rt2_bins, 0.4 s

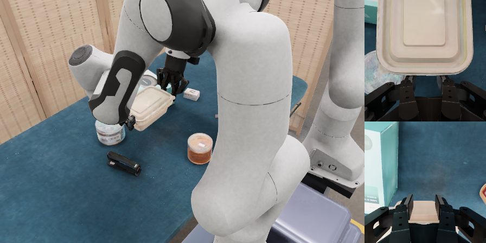R 519 -45 128, 0 35 -94, -100 -7 -3, 34. L 514 160 127, 6 -34 -94, -100 -9 -3, 34. Camera -151 606 820, 51 -55 -66, -74 -68 0

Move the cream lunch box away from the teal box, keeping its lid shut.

0 82 151 127 127 128 110 152 96 151 127 128 128 110 154
